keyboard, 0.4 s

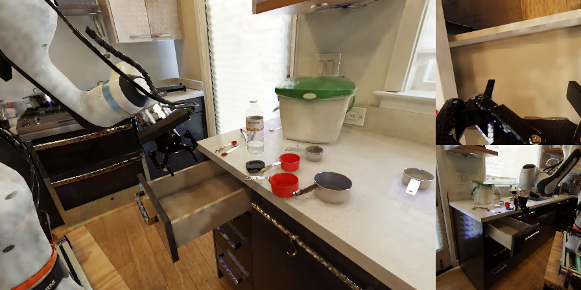R -133 340 593, 38 92 -7, -87 33 -36, 82. Camera 372, -3 41 91, 100 8 0

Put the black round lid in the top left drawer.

> d46 r7 w3 i2 e1 j4 x1
